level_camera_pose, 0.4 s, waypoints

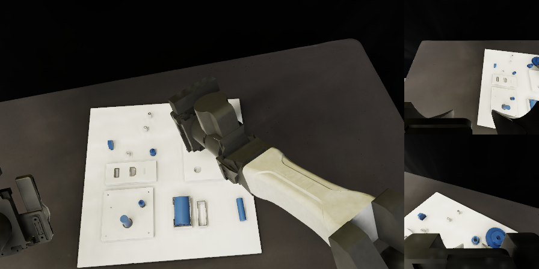R -30 677 356, -48 53 70, 82 -1 57, 35. L -291 544 121, -18 70 69, 97 1 24, 74. Camera 754, 0 89 45, 100 1 0
R493669339452553570582499557035 L427636280482570569597501524074

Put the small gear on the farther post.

R494676340452555569582500557035
